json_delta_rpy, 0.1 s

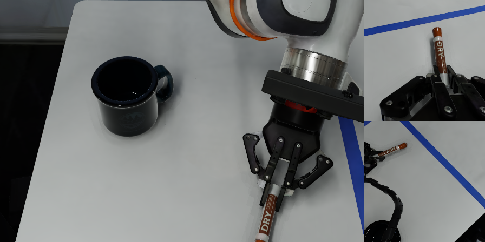R 580 -232 15, -43 -64 -64, -83 56 1, 18. Camera 385 -496 618, 13 58 -80, 97 -22 0

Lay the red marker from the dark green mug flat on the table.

{"arm": {"position": {"x": 0.6, "y": 0.4, "z": -0.1}, "grip": 0.00}}
